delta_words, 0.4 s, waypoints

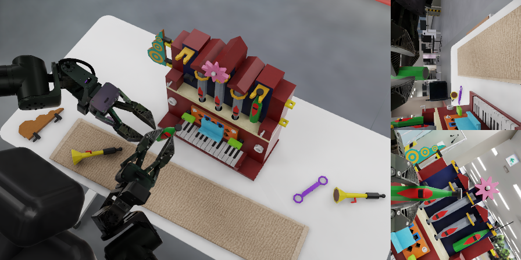R -74 963 527, 51 -2 86, 75 51 -43, 24. L -119 983 543, 81 35 -48, 51 0 86, 35. Camera 1204, 0 87 49, 100 0 0

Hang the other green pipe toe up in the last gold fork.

R right 18 up 18 away 108 tipnear 14 cw 2 tipright 19 close 11 L left 95 down 32 away 45 tipnear 3 ccw 16 tipleft 16 open 6
